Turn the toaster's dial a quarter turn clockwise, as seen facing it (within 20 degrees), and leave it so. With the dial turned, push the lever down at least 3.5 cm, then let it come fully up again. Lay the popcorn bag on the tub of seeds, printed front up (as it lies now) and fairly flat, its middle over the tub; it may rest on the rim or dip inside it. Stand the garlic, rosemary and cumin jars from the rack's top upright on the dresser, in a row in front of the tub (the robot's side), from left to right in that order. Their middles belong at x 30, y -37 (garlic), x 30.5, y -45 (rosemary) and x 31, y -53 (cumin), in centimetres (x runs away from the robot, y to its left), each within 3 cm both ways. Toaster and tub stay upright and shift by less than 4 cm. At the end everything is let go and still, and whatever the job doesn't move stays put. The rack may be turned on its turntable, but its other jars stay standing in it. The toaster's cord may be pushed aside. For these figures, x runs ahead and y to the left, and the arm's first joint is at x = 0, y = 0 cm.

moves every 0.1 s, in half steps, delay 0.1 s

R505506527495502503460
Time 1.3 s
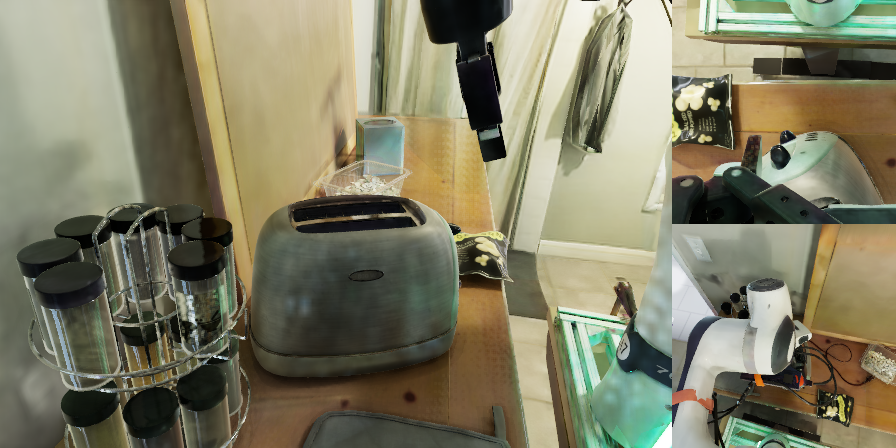C526 R540536366535593508480516403088e633468344

R511512553489504504460
R518524601480506509460
R526532639473506513460
R531538664469508517460
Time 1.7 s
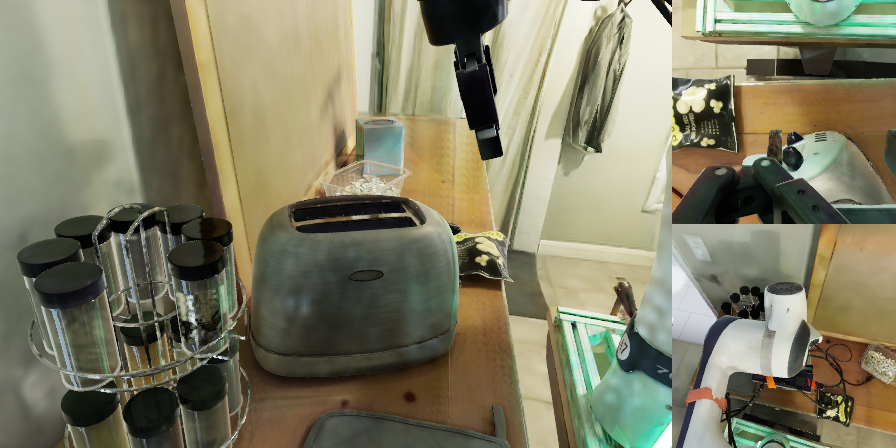C526 R541539376533594500476508403055e633468345

R534542671468508519460
R531552668466508518460
R523560665466508518464
R513584653464508518474
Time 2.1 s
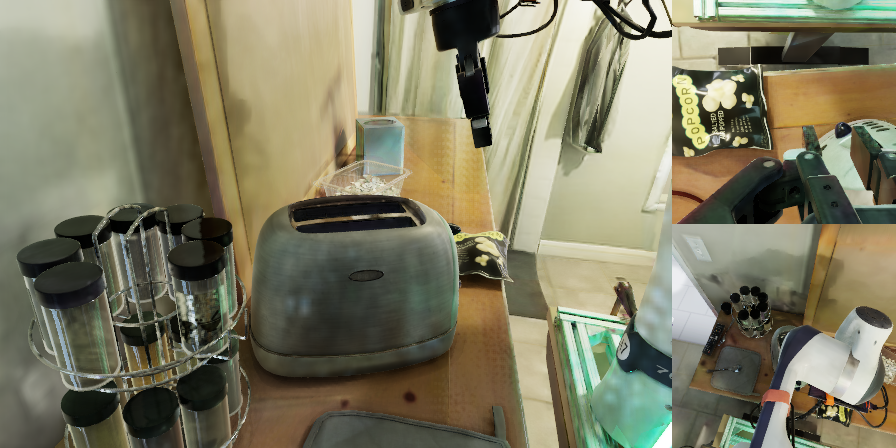C526 R547546401522596481471488405016e630466349

R504600645465508516484
R489622618465508514494
R475638593465508514500
R469628570472506511500
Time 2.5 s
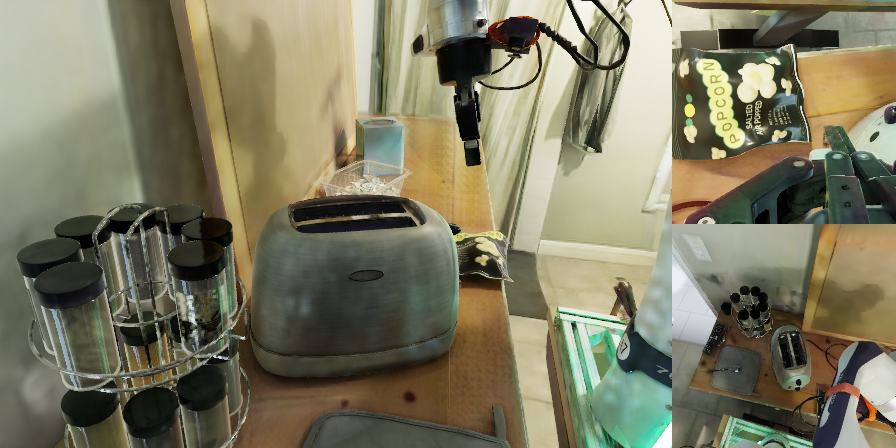C526 R548563418512592463468468411000e618463359

R470612555476504508500
R476568540487502506500
R482532531493500505500
R486504522
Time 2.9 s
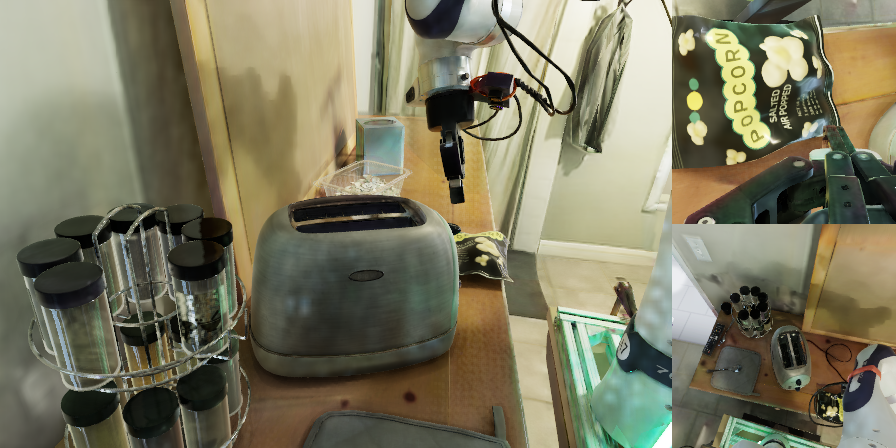C526 R546578423510588454467460415000e604462367

R489490516
R489488514499502506500
R492490511
R497492508
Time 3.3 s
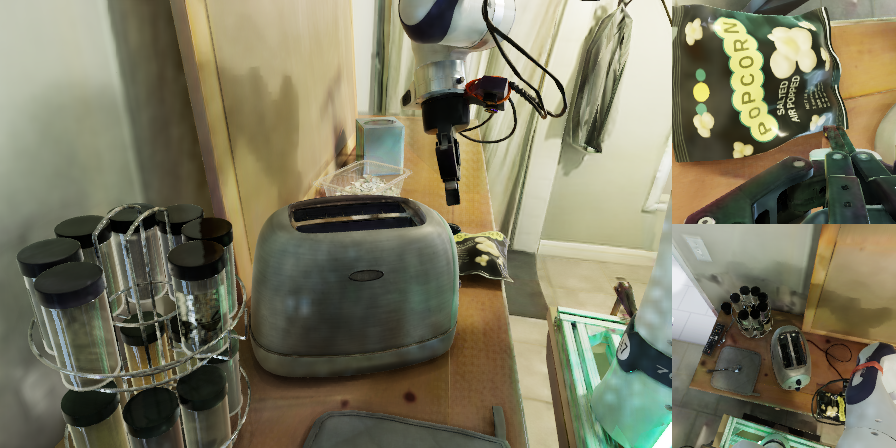C526 R545577424508589454467459415000e601462368

R499496504
hold
hold
hold
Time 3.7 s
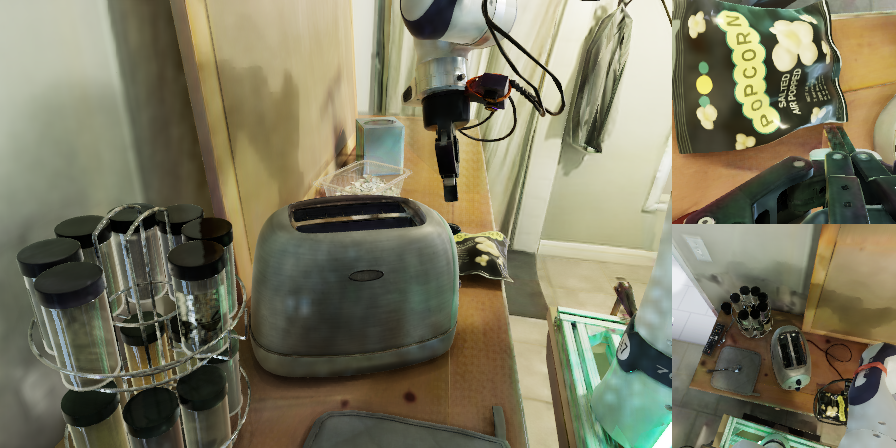C526 R545577425507589454468459415000e601462368

hold
hold
hold
hold
hold
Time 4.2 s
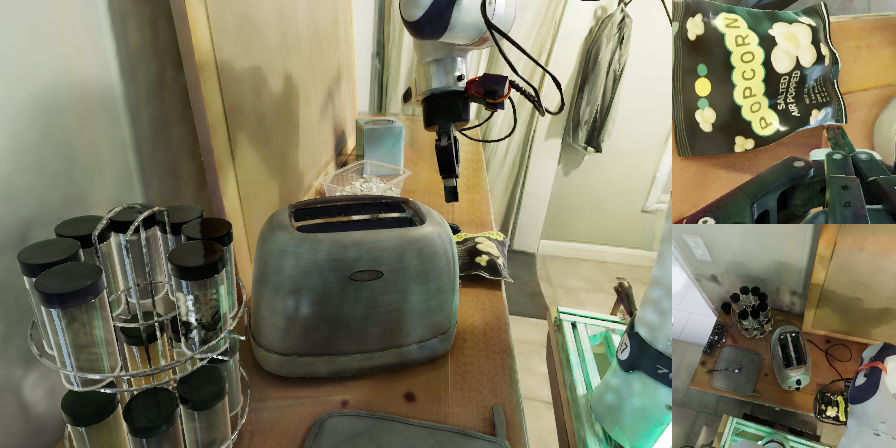C526 R545577425508588454467458415000e601462369

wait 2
R479516506
R455532512
R436558519
R422580527
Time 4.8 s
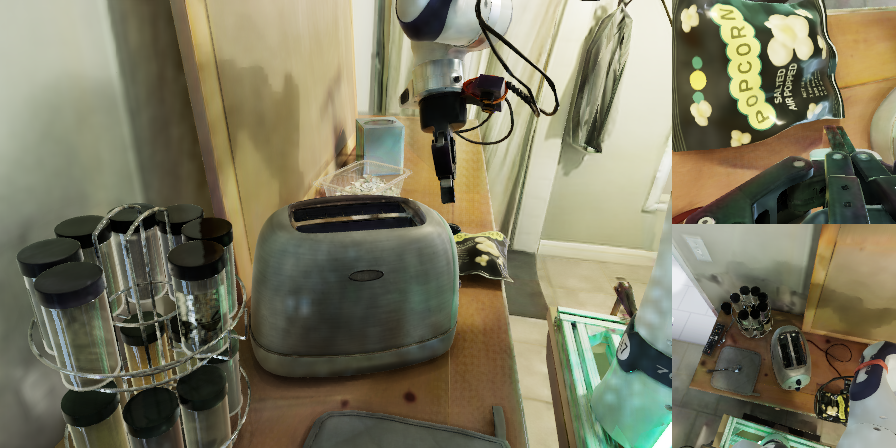C526 R541579425506588452467456416000e596463371

R437598525505498497500
R458606521505498497500
R483604515505498497500
R500596512
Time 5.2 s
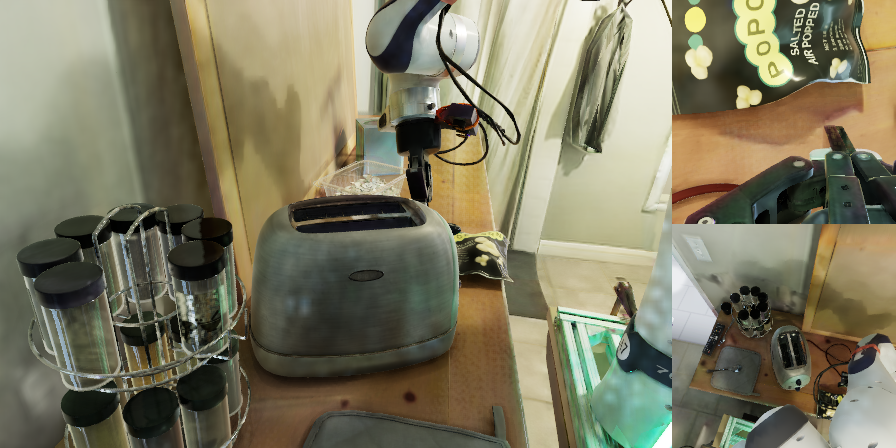C526 R534592427508587452467457416000e584465376

R519566507504502499500
R533542500506504501500
R543520496506506503500
R552508491505508505500
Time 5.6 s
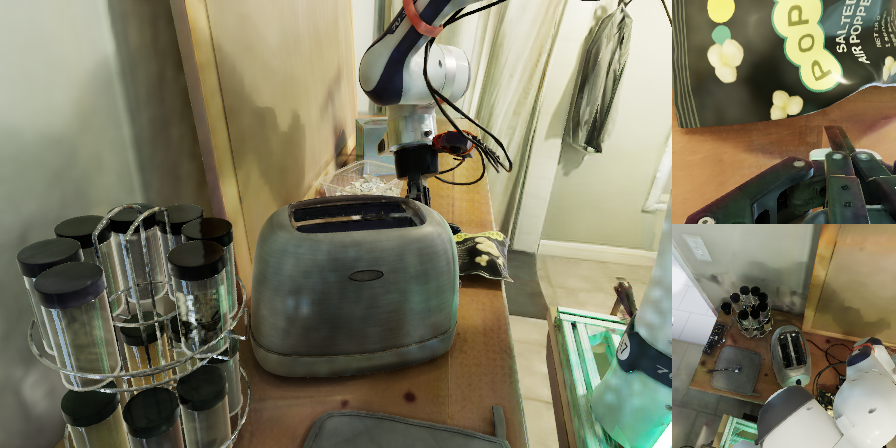C526 R537601428509587452466457416000e579467378

R557500488505508505500
R560496484505508505500
R546492484507504505500
R531492487508502503500
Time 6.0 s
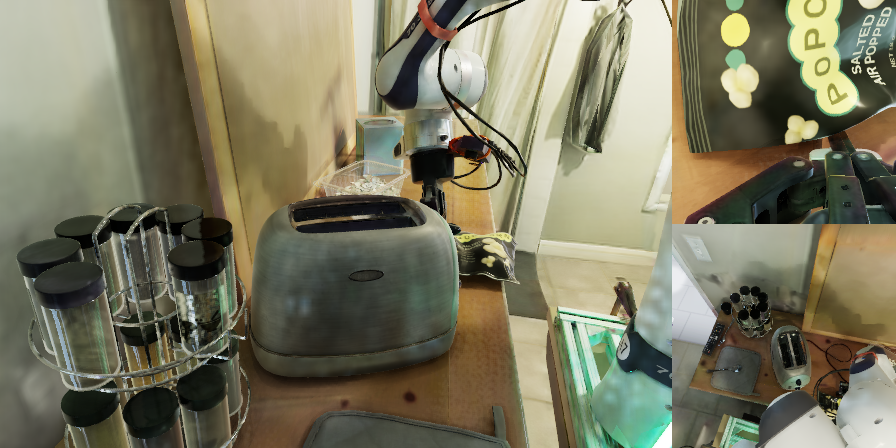C526 R543602427507587451462456418000e581467378

R518494489508500503500
R512496492508498503500
R513498494508498501500
R513498494508498501500
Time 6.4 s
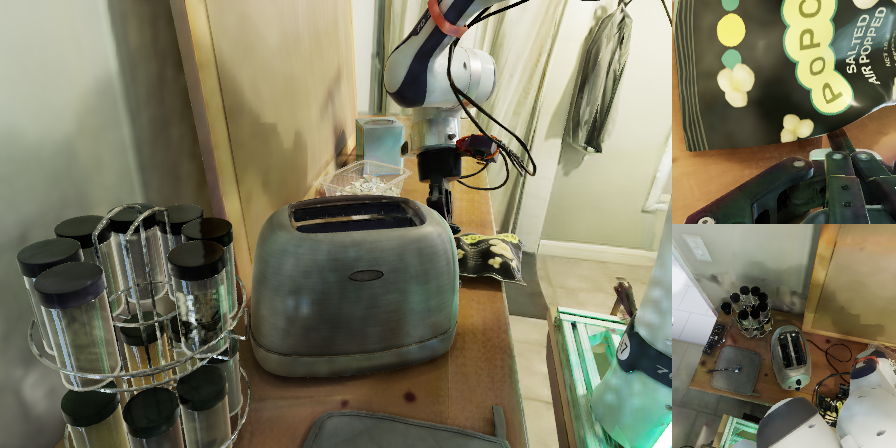C526 R544602427506587451463457418000e584466377

R509496494506500501500
R505496493
R503496496
hold
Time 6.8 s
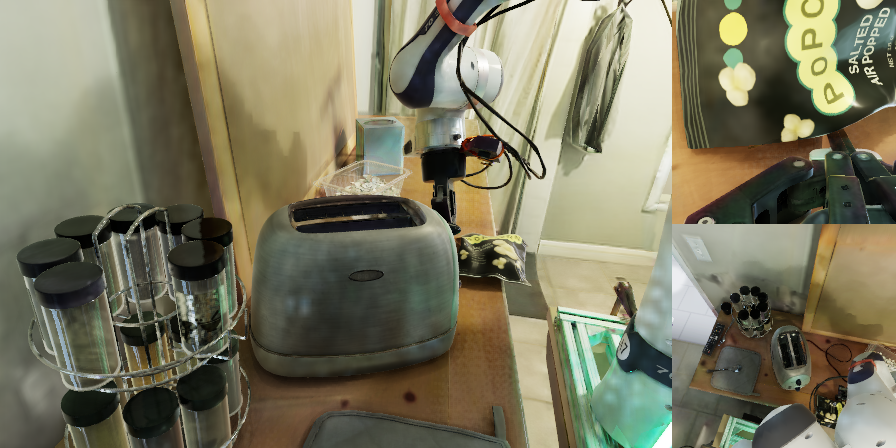C526 R546601426505588453464458417000e586465376

hold
hold
R500502502
R500502502
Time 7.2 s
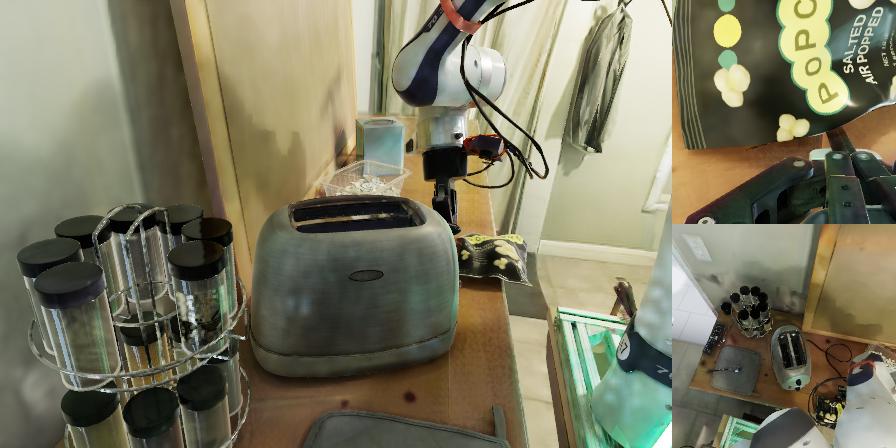C526 R546601425505588454463458417000e588465376

R500502502
R500502502
R500502502
R500502502
R500502502
R500502502
R500502502
R500502502
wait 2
R497500504
R497500504
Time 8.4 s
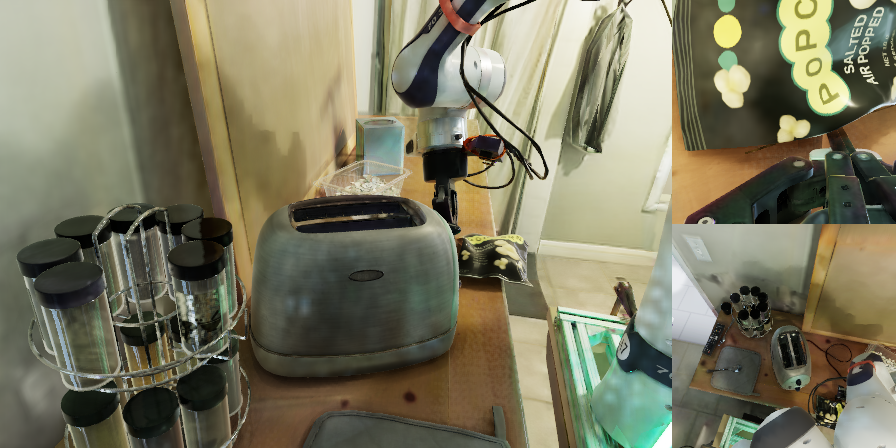C526 R546601425505588453463459417000e587465376

hold
hold
hold
hold
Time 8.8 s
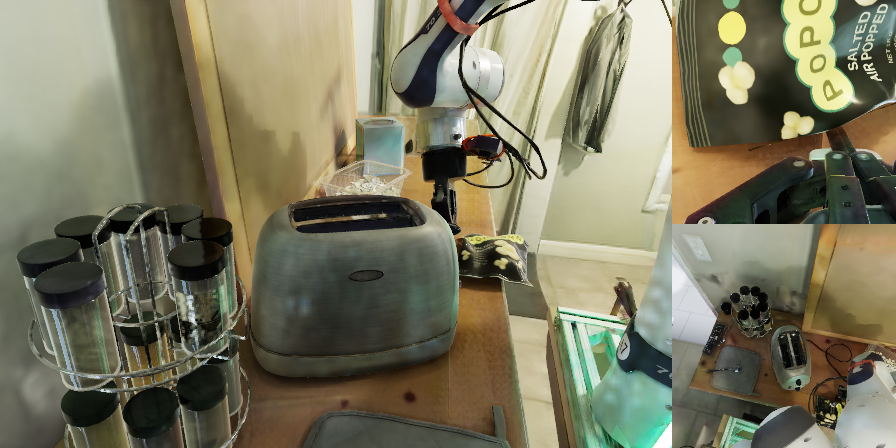C526 R546601426506588454463459417000e587465376

hold
R492472499497500504500
R484446501493502507500
R487402506485504514500
R494366511478506520500
R552376517470504529540
R604400523465500536540
